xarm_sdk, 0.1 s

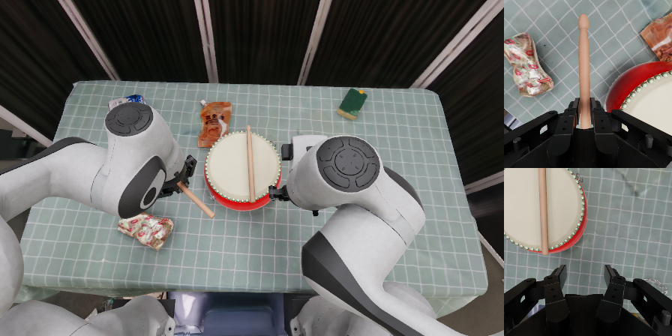R 297 -147 244, 15 2 -99, 5 -100 -2, 53. L 343 136 171, -1 -1 -100, 74 -68 0, 14. Camera 128 -42 855, 36 -1 -93, 0 -100 1
right.set_servo_cartesian([296.7, -146.9, 243.7, -179.0, -8.9, 2.5])
right.set_gripper_position(528)
left.set_servo_cartesian([343.3, 136.3, 170.9, -179.9, 0.6, 47.5])
left.set_gripper_position(141)

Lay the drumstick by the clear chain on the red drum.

right.set_servo_cartesian([293.3, -153.0, 241.6, -179.5, -9.9, 3.2])
right.set_gripper_position(848)
left.set_servo_cartesian([363.8, 104.3, 192.0, -179.7, -0.1, 34.4])
left.set_gripper_position(0)
